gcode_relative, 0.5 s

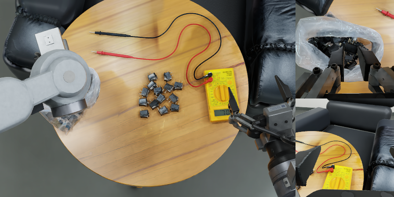R 418 -211 164, 95 15 -27, 15 -99 -1, 98. L 482 166 89, 28 7 -96, 21 -98 -1, 22. Camera 170 28 1112, 24 -2 -97, -10 -99 0

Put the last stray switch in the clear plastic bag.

T2 G91 G1 X-0.2 Y1.6 Z-15.1 A0.0 B0.0 C0.0 S0.0
